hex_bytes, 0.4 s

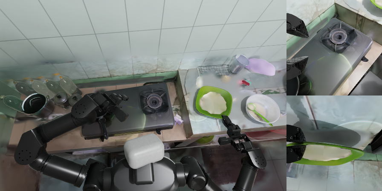R 577 1123 339, -13 46 88, -10 -89 45, 4. L -123 915 362, 30 90 31, -63 43 -64, 44. Camera 1406, 0 91 41, 100 0 0

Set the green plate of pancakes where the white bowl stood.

6B766F87880577E840FFF800800800800800800856
